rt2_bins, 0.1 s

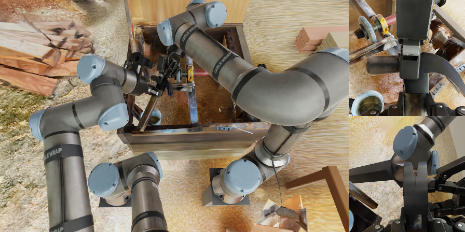R 349 38 327, -69 48 -54, -33 46 82, 26. L 310 55 311, 34 -46 -82, -59 -78 20, 30. Camera -134 -18 924, 48 1 -88, -1 -100 -2

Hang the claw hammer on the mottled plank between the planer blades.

0 128 128 128 128 128 128 255 126 130 132 128 128 128 52
